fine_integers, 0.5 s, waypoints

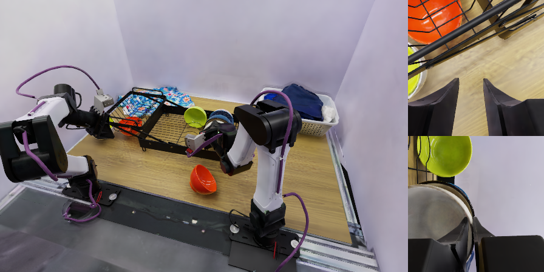R 351 -59 129, 78 63 -8, 2 10 99, 7. L 204 330 115, 68 -37 -64, -48 -88 0, 34. Camera -330 -207 652, 74 20 -65, 27 -96 0
35081,-5899,12898,7744,17763,15865,713,20391,33009,11480,25811,-6591,12162,3372

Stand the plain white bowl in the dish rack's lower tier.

32644,-5817,11423,8220,18643,15765,0,20398,33014,11484,25895,-6671,12189,3382
